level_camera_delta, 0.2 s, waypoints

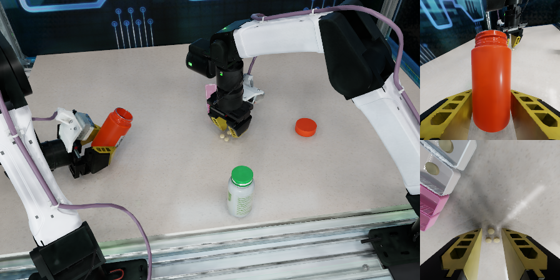R 43 605 650, 3 100 4, 74 0 -67, 30. L -231 568 573, 77 26 58, 56 17 -81, 52. Camera 620, 0 70 71, 100 1 0

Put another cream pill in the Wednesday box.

R499501500500500500501 L500500500500500500484
